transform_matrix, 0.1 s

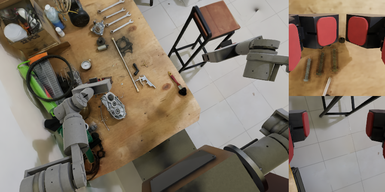R 439 -497 227, 26 -30 -92, -23 -94 24, 106. L 677 139 29, 41 -16 -90, -34 -94 1, 2. Camera 292 40 1056, 15 -9 -98, -49 -87 1
right matrix: 0.937 -0.232 0.260 0.439 -0.149 -0.942 -0.301 -0.497 0.314 0.243 -0.918 0.227; gripper: 0.106
left matrix: 0.848 -0.338 0.408 0.677 -0.298 -0.941 -0.160 0.139 0.438 0.014 -0.899 0.029; gripper: 0.002

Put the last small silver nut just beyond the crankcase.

left matrix: 0.847 -0.335 0.413 0.677 -0.297 -0.942 -0.155 0.139 0.441 0.008 -0.898 0.024; gripper: 0.000
